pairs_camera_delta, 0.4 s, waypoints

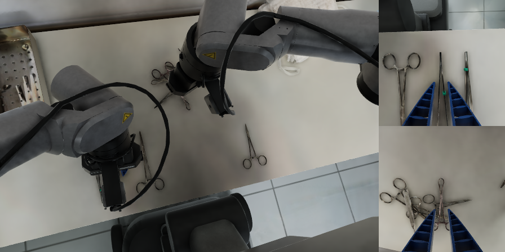R -15 -98 675, -21 21 96, -78 55 -29, 21. L -173 112 658, -8 56 82, -96 17 -21, 21. Camera 703, 18 -19 -97

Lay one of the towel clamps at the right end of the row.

R: position x=-6 y=+5 z=+26 grip=+1 | L: position x=-1 y=-9 z=-39 grip=+1
